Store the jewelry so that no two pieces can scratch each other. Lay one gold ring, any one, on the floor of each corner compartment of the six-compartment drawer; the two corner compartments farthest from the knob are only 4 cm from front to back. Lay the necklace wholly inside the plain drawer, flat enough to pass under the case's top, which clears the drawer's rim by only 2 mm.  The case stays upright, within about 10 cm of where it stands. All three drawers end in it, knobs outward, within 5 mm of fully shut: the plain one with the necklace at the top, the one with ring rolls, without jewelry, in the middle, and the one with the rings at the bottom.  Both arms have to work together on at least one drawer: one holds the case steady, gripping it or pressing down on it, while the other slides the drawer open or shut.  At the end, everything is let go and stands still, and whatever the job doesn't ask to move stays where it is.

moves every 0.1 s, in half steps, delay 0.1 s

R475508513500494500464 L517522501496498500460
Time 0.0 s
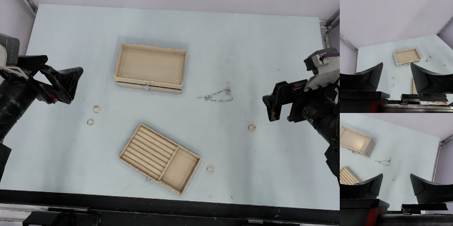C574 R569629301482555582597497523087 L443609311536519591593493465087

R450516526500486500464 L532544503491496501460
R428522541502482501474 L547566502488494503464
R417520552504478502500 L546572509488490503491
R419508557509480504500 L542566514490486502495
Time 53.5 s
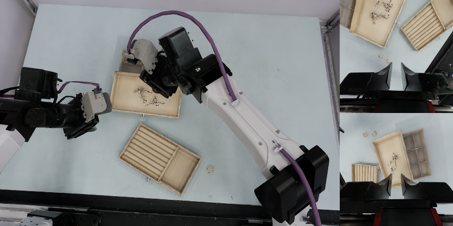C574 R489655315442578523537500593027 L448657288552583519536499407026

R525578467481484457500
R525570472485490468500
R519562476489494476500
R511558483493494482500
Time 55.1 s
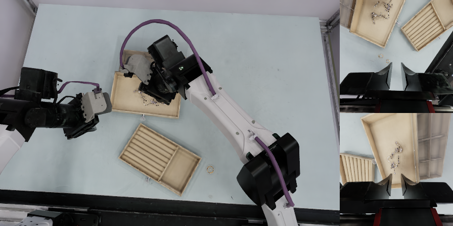C574 R491667312453587515532501595027 L448657288552583519536499407026

R503538488494496489500
R505530489495496491500
R506518492496498494500
R506502496
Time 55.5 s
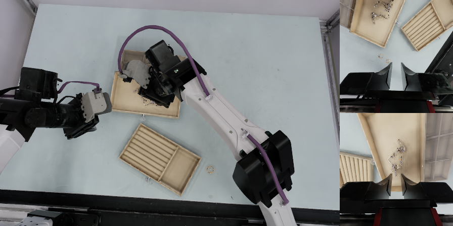C574 R491672311456589512530502595027 L448657288552583519536499407026

R505496498
R503496499
R502496501
R502494501
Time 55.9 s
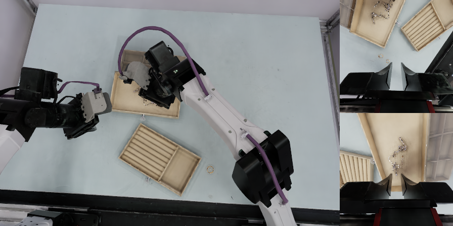C574 R492672310457590512530502595027 L448657288552583519536499407026

R499494502
R499494502
R499494502
R499494502
R499494502
R499494502
R499494502
R499496502
R497496501
R497496501
R497496501
R497502501
R495506502
R495508502
R495514502
R493520501
R493520501
R494522499
R496522500
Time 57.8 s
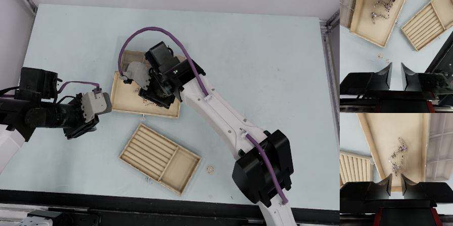C574 R492673310457589512530502595027 L448657288552583519536499407026

R496526498
R496530498
R497526497
R496522498
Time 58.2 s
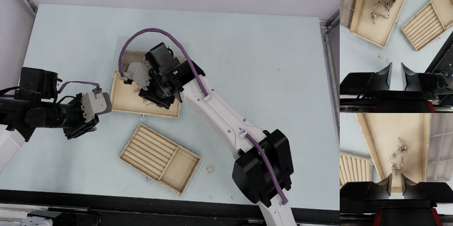C574 R491674311457589512530502595027 L448657288552583519536499407026

R496520498
R496520498
R497520497
R497520497
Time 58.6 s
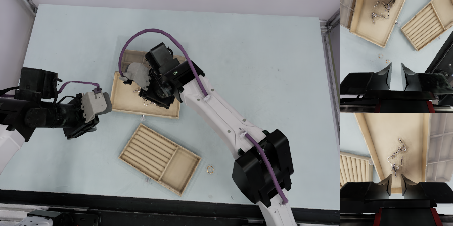C574 R491674311456589513530501595027 L448657288552583519536499407026

R497518497
R496512498
R500500500
R500500500500500500500
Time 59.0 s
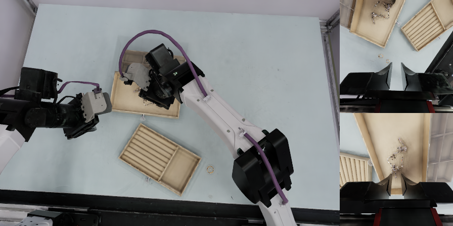C574 R491675311456589513530501595027 L448657288552583519536499407026

hold
hold
R499502497498500499483
R498502495498500499483
R498504495498500499488
